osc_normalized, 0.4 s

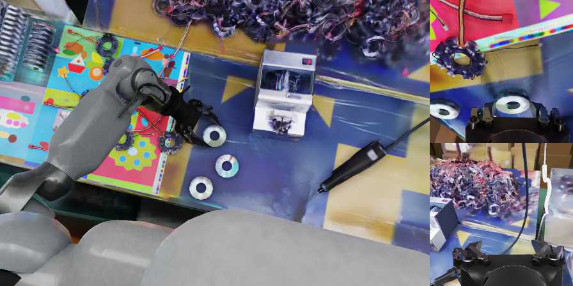R 297 -463 269, 78 28 -57, 34 -94 0, 89. L 330 69 16, -15 -63 -77, 97 -23 1, 61. Camera 108 12 1133, 18 4 -98, 23 -97 0

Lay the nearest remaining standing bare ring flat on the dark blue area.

[0.000, 0.000, 0.000, 0.000, 0.000, 0.000, -1.00, 0.000, 0.003, -0.003, 0.002, 0.001, 0.010, -0.63]
